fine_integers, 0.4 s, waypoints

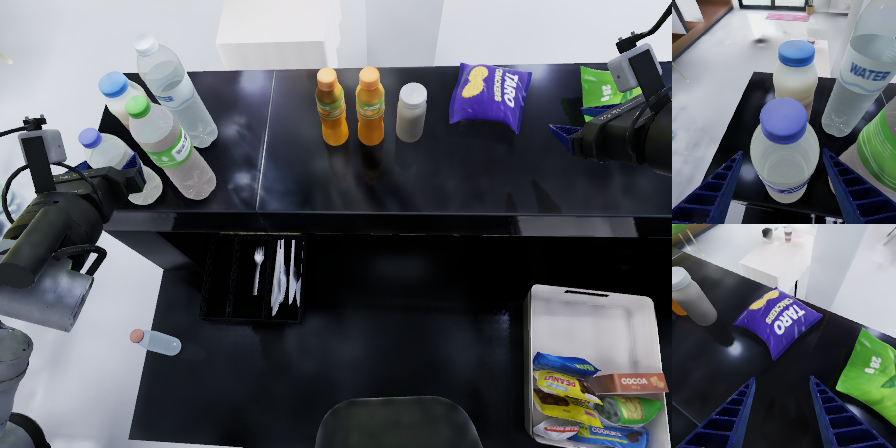R 525 -325 526, 71 34 -62, 43 -90 0, 56. L 519 384 528, 89 7 -45, 8 -100 0, 81. Camera 141 -10 1099, 39 7 -92, -4 -100 -9
52475,-32508,52636,-26013,-5917,-12572,5598,51947,38415,52846,-26380,-1106,-16195,8066

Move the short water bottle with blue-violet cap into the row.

52474,-32502,52663,-26021,-5903,-12572,5630,52556,38376,52684,-26354,-1085,-16223,4785
